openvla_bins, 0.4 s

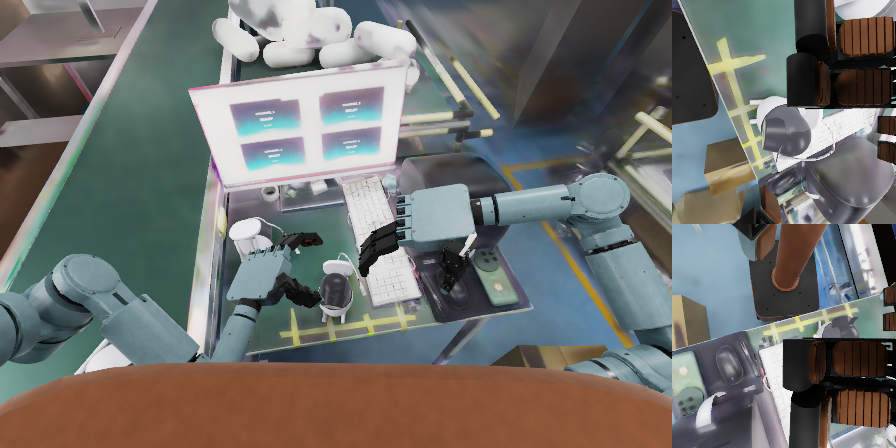R 144 84 568, 25 73 64, 80 22 -56, 122, tips -78 -50 122, -115 -188 106, -89 -199 102, -14 -81 61, 5 -92 52. L -54 117 666, 58 54 61, -13 -68 73, 117, tips -78 57 118, -106 188 105, -80 198 102, -12 82 60, 8 91 52. Base. Camera 775, -1 -62 -79

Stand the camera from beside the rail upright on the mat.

128 128 128 128 128 128 217 128 128 128 128 128 128 128 128 128 128 128 128 128 128 128 120 117 121 127 126 133 206 128 128 128 128 128 128 128 128 128 128 128 128 128 128 128 128 128 128
